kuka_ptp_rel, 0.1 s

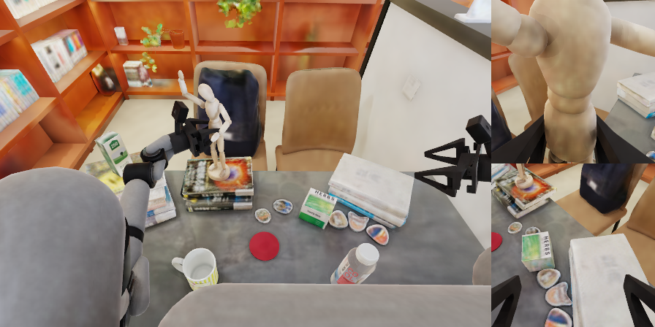R joints 30 55 49 -121 35 25 -71, 457 -360 268, 55 67 -50, 77 -64 0, 89. L joints -2 16 7 -90 17 -1 -64, 623 149 241, 55 -83 0, -83 -55 0, 38. Torso joints 699. Base. Camera 65 60 674, 69 0 -72, 1 -100 1

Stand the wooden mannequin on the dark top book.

L: PTP_REL {A1 -0.20, A2 -0.16, A3 0.05, A4 0.13, A5 0.04, A6 -0.08, A7 -0.08}
L: GRIP(65.8)
